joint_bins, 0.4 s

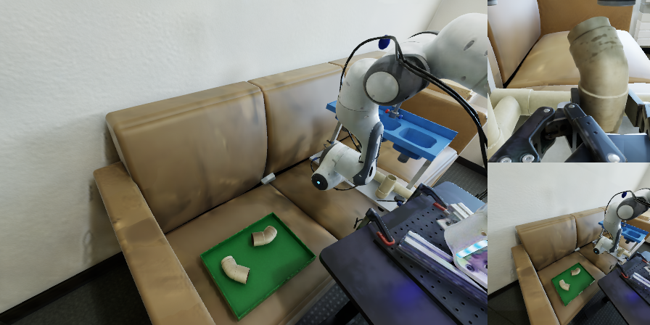R joints 14 79 -14 -99 -92 116 -2, 489 -254 150, 23 -96 -19, -97 -23 -1, 49. Camera 29 642 820, 64 -40 -66, -47 -88 7

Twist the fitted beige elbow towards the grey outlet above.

110 140 144 170 175 99 92 23
